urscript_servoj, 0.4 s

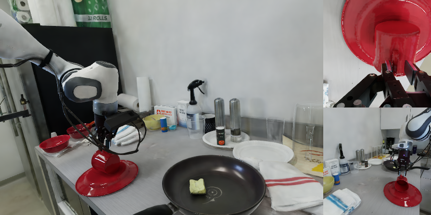R joints 22 7 -20 -127 27 129 -114, 524 85 133, -4 31 -95, -99 -15 -1, 24. Camera 206 -624 441, 66 71 -23, 70 -70 -12
servoj([0.3866, 0.1288, -0.3481, -2.2177, 0.4633, 2.2463, -1.9816])
rq_move(182)

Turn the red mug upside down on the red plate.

servoj([0.2761, 0.2066, -0.3465, -2.1559, 0.7447, 2.0358, -2.2582])
